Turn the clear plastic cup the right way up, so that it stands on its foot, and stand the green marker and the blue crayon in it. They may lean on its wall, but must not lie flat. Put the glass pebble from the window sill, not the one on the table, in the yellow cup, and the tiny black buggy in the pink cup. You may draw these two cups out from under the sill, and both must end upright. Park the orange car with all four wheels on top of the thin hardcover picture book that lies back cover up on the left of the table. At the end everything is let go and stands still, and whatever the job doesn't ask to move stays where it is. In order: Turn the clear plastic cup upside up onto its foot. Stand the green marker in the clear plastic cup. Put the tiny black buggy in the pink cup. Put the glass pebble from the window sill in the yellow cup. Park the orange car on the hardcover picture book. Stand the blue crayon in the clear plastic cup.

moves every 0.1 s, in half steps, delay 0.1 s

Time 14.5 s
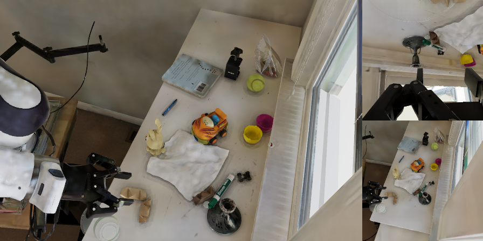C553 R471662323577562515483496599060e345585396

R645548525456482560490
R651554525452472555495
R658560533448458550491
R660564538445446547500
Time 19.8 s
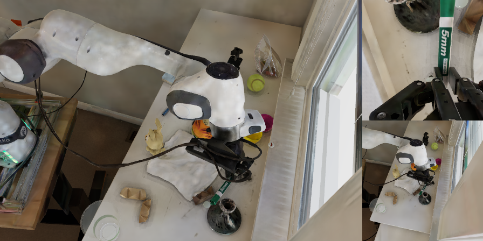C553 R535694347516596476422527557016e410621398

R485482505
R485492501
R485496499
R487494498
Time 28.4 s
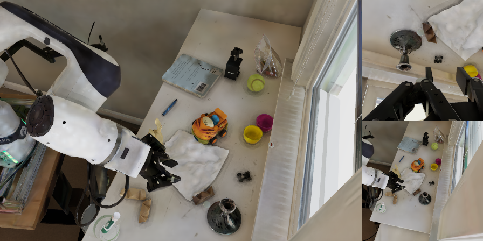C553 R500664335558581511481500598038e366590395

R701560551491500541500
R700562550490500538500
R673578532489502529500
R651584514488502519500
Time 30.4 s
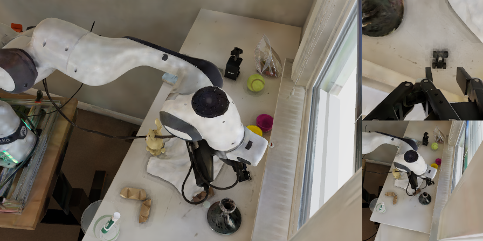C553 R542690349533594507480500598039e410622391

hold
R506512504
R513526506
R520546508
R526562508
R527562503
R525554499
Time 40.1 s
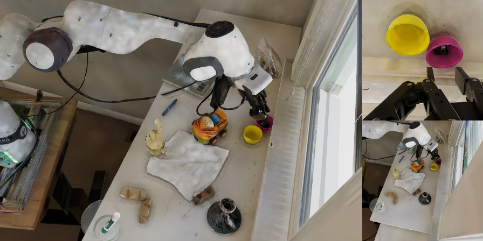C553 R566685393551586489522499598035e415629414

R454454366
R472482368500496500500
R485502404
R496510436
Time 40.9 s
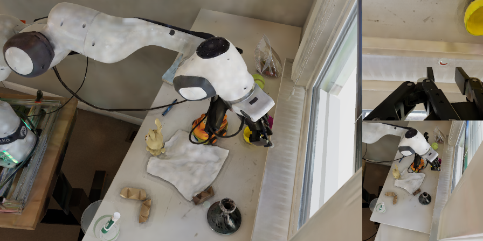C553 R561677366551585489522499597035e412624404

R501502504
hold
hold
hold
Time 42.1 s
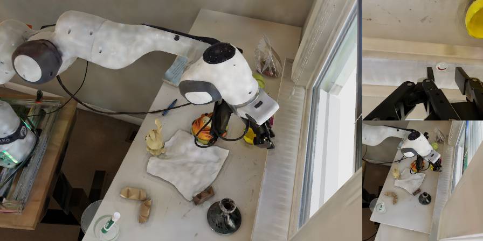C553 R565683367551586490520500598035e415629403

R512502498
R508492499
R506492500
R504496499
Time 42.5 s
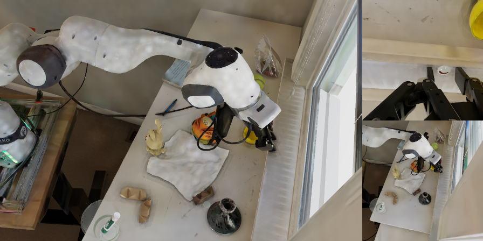C553 R566684367551585489519501598035e417632403

R502504499
R500510500
R500510500500504500464
R502506499499504498464
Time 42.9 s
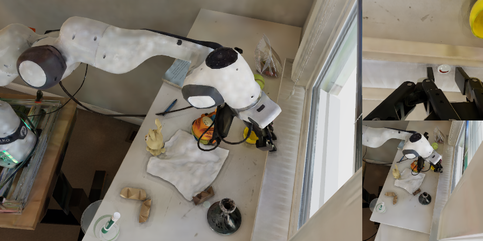C553 R566685366551585490519500598034e417632402

R502502499499504498468
R500502500499502498477
R494492500499502498483
R486480503499502498483
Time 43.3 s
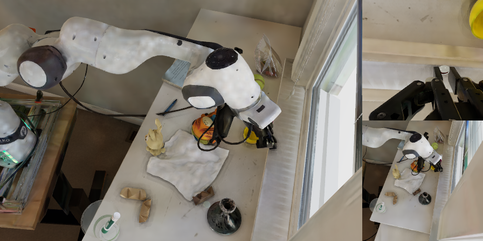C553 R566685366551585490520500598017e417632402

R480470503499502498483
R474462505
R474470505
R473480503
R475492502
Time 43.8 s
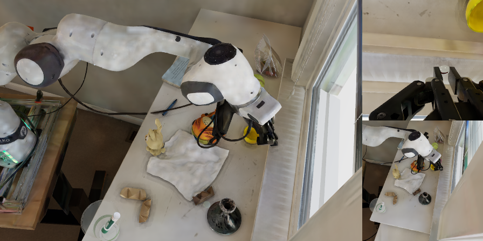C553 R566681367553584490520499598017e416631403

R477498500
R478500499
R479498501
R478502499
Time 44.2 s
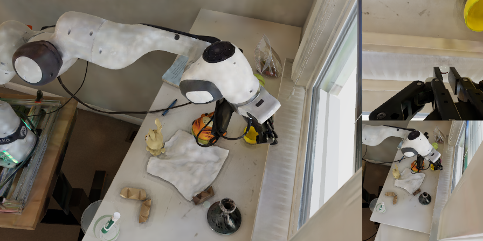C553 R566679367553584490520499598017e415629403

R480512497
R482522492500502506490
R488526489
R495522491
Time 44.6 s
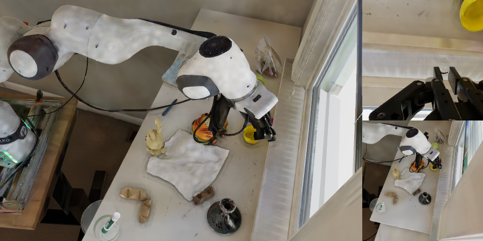C553 R564678368553584490520499598017e414626404

R501512496
R504504499
R506498500
R506498500
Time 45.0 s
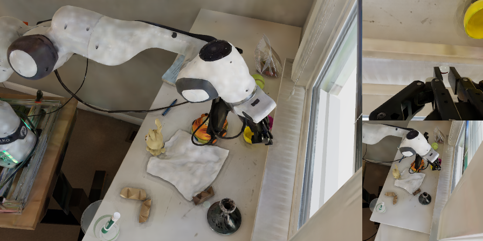C553 R562680367551585489521500598017e414626404

R506498500
R506498500
R506498500
R506498500
R506498500
R506500500
R504502499
R504504499
R502504499
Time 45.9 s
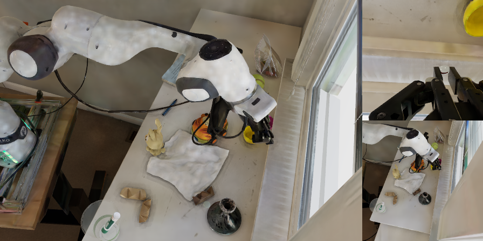C553 R563679367552585489521500598017e414626404

hold
hold
hold
hold
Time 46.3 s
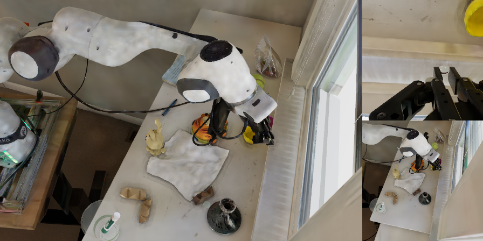C553 R563680367552585489521500598017e414626404

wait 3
R485500516499500498490
R472502533
R441504568499500496490
R412504597498502494490
R408526605498502494490
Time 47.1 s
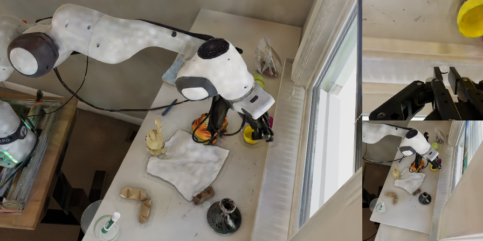C553 R563680372554583489521500598017e412624407

R412552597
R441576555
R474588511
R495574485
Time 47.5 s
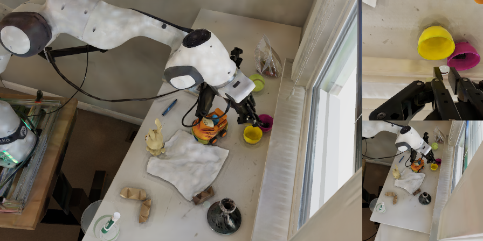C553 R557687387555583489520500598017e407617415

R509560478
R510536486
R510516492
R508502499502500495490
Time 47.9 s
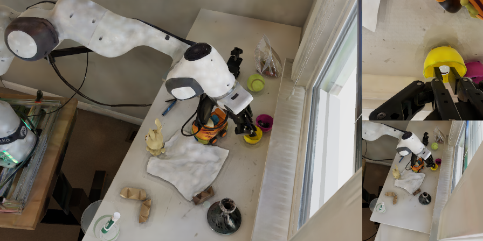C553 R557696384554583487521501598017e409620415

R504496501502500495490
R504496501502500495490
hold
R500500500501500497514
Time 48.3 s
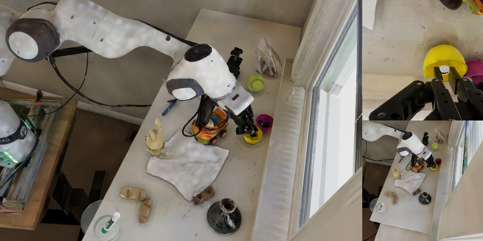C553 R558696384555583487522501598017e410620415

R497502499499498498507
R497504499499498498507
R496504499
R494504500
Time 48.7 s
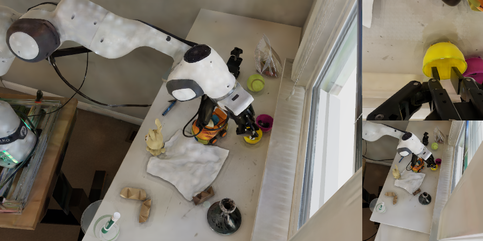C553 R558695384556582488522500598023e410620415

R494502500
R494500500
R494498502
R496498501
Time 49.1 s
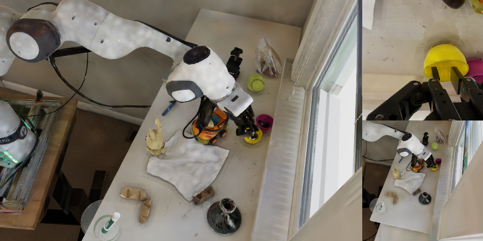C553 R558696384556582488521500598023e410621415

R496496501
R496496501
R496496501
R496496501
R496498501
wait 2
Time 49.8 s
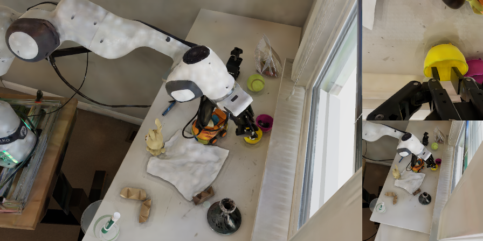C553 R558696384556582488521500598023e410620415

hold
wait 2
R489482504
R477466506
R453436512497488510507
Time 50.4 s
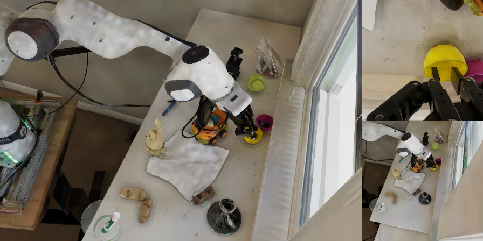C553 R557695384556582488521500598023e409619415

R431412514495478517507
R422414513491458533520
R419422510489442546515
R420442509487432553527
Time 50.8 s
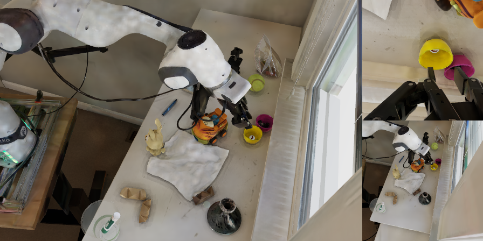C553 R550685388550586494507503600037e403612413

R432456505485426554518
R436482504483426553525
R434504505482428551517
R439524503482436545524
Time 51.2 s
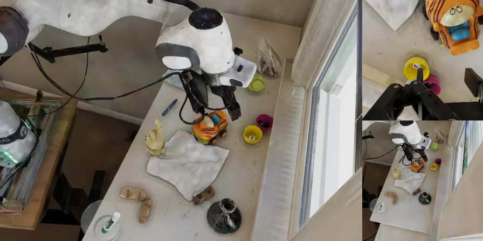C553 R535677392525597505467503594063e400608409

R445538501482444540517
R460538495484458531513
R473532490485470524505
R490518484488484515500
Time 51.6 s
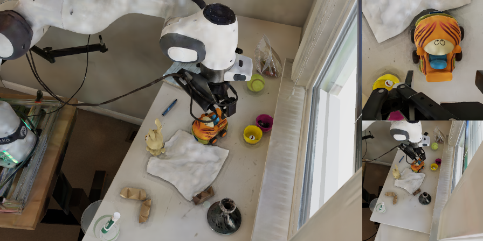C553 R525681396505600505440499580086e402610408

R501508480488494508500
R508504476491500505500
R511502477491502503500
R511502477491502503500
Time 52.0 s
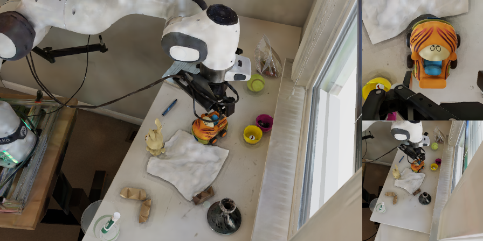C553 R523682396501600504436498576087e403611409

R511504477491502503500
R514502480492504503500
R515496488496504499500
R514490493
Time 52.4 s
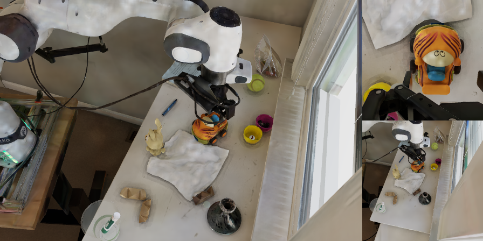C553 R523684394499600501435498576087e404612408

R508488499
R503490501
R499494503
hold
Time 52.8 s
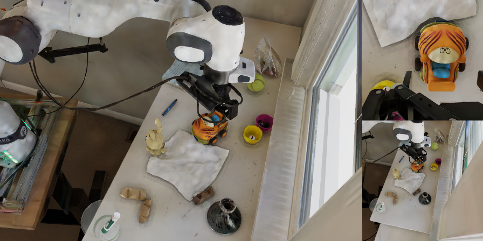C553 R525683393500600500436500577087e405614408

hold
hold
hold
hold
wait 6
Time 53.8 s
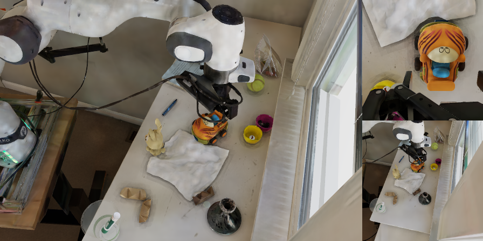C553 R525683393500600500437500577087e405614408

hold
hold
hold
hold
hold
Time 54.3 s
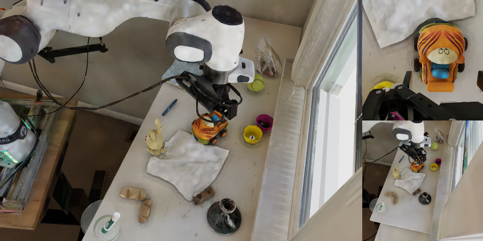C553 R524683393499600500437499577087e405614408

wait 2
R504502499
R504500501
R511520507500502500500
R515538514500504500500
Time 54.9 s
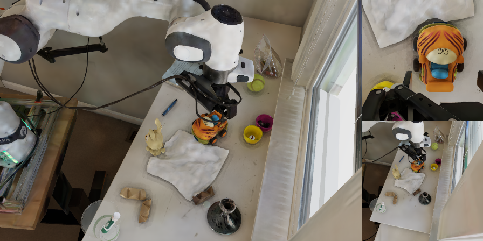C553 R524682393500600500437499577087e405613408

R516558515
R517574513
R516574509
R512568504
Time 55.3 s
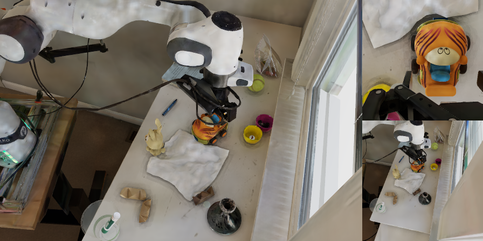C553 R525688395500600500437500578087e405614409

R510546503
R508524506
R508510506
R509504507
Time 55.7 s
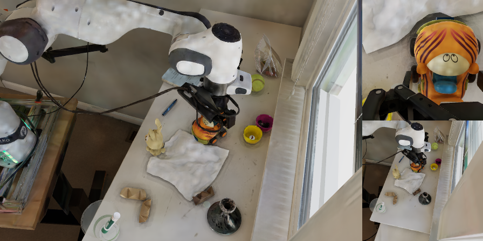C553 R525696395499600499438500578087e407616410

R509504507
R509504507
R508508506
R508512504
R507512502502502499460
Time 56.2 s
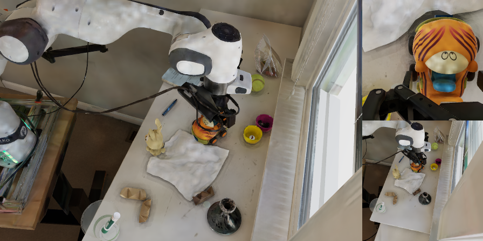C553 R525696395499600500438500578087e407616410

R506510500502502499460
R506508500502502499460
R504506499502502499460
R504506499500502500460
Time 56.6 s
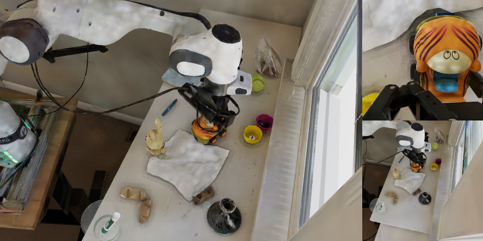C553 R526697396500600500438500579066e407616410

R504506499500500500460
R504484499500500500460
R504460499
R504444499
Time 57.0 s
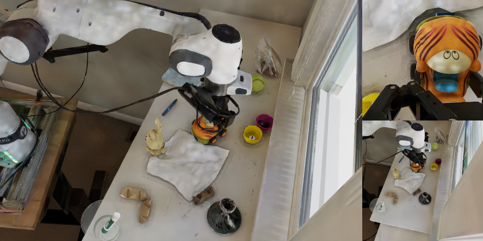C553 R526697396500600500439500579066e407616410

R502428499
R497438499
R493454498
R492470496
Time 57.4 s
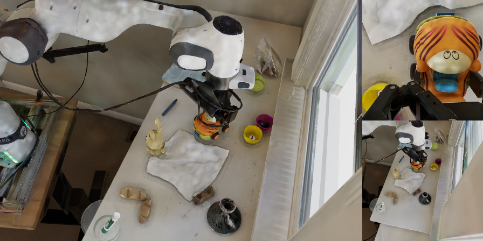C553 R527691396501600500438501579066e407616410

R490480497
R490482497
R491482499
R493482498
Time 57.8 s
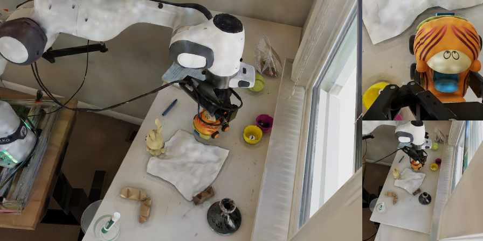C553 R527689396501600500439500579066e407616409

R497486499
R497492499
hold
hold
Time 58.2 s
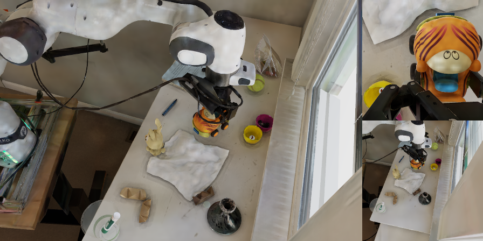C553 R526687396500600500439500579066e407616409

hold
hold
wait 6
R494498524
R488496549
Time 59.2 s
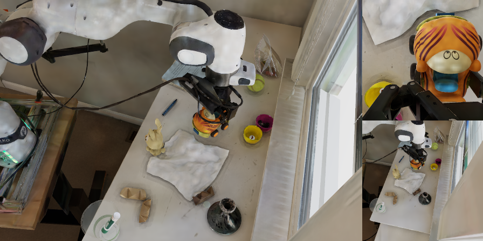C553 R526687395500600500439500579066e407616409

R475492598
R462488639
R451486672
R446488687
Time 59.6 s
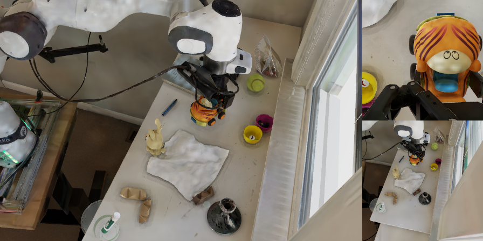C553 R525687406499600500439499579066e405614413

R442494688
R442500684
R448514659
R457524636
